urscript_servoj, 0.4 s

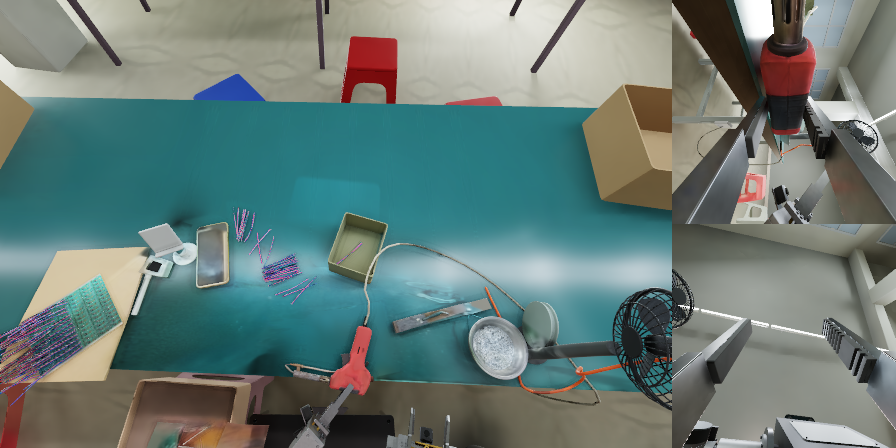R joints 92 -86 -141 -31 39 -109 143, 234 -232 104, 73 3 69, 16 96 -21, 57. L joints -69 -93 152 -71 149 36 136, 278 -78 21, 75 -66 -1, 0 -1 100, 28. Camera 334 -58 767, 43 1 -90, 0 -100 -1
servoj([1.6122, -1.5004, -2.4621, -0.5354, 0.6821, -1.9025, 2.5040]) # right
rq_move(97) # right
servoj([-1.2063, -1.6186, 2.6492, -1.2436, 2.6078, 0.6342, 2.3735]) # left
rq_move(178) # left

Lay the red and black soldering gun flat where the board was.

servoj([-1.2153, -1.6192, 2.6514, -1.2207, 2.6125, 0.6490, 2.3564]) # left
rq_move(212) # left
